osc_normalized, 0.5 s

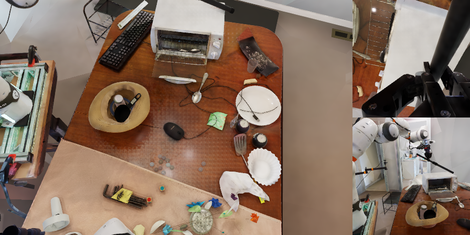R 680 424 388, 16 1 -99, -6 100 0, 20. Camera 660 -554 1078, 4 43 -90, 100 -8 0

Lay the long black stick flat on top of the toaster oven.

[0.000, 0.022, -0.364, 0.005, -0.002, 0.000, 1.00]
